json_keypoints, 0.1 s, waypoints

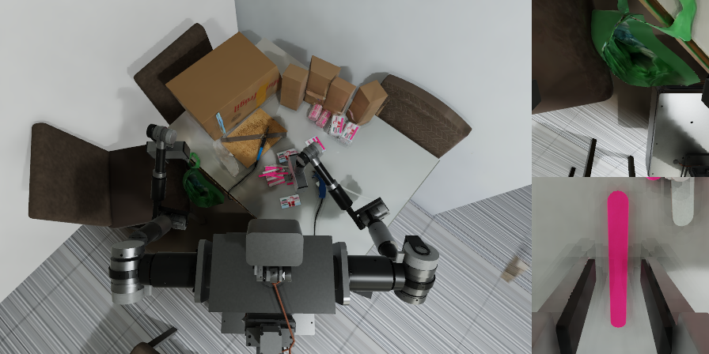R 398 -115 19, -1 0 -100, 97 23 0, 23. L 458 415 113, -1 -2 -100, 2 -100 2, 82. Camera 9 15 1354, 29 0 -96, 2 -100 0
{"right": {"points": [398.7, -115.3, 139.4, 377.3, -119.9, 19.6, 418.8, -110.1, 19.3]}, "left": {"points": [459.8, 417.7, 233.4, 459.1, 364.6, 114.3, 457.4, 466.4, 112.5]}}

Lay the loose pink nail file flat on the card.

{"right": {"points": [397.9, -115.0, 135.1, 378.4, -120.0, 15.2, 416.6, -110.6, 15.0]}, "left": {"points": [460.1, 417.7, 234.0, 459.6, 364.6, 114.9, 458.0, 466.4, 113.1]}}
